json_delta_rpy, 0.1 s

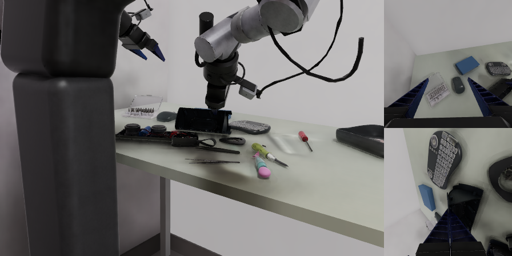R 405 -78 64, 57 33 -75, -72 -24 -65, 3. L 443 215 213, 80 -14 -58, -18 -98 -1, 103. Camera -459 -654 256, 77 59 -23, 61 -79 2

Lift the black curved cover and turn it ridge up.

{"right": {"position": {"x": 0.5, "y": 1.2, "z": 2.0}, "rotation": {"roll": 0.2, "pitch": -0.2, "yaw": 0.2}, "grip": 0.00}}
